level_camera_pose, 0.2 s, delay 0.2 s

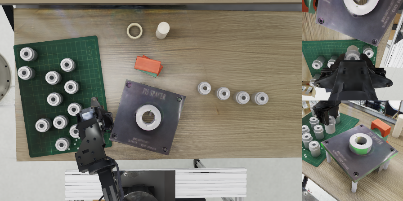R -84 737 -74, 0 100 1, 9 1 -100, 30. Camera 866, 5 100 -5, 100 -5 0
R479684231500600501509501400030

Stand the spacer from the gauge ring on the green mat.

R472695232501600499513499401000
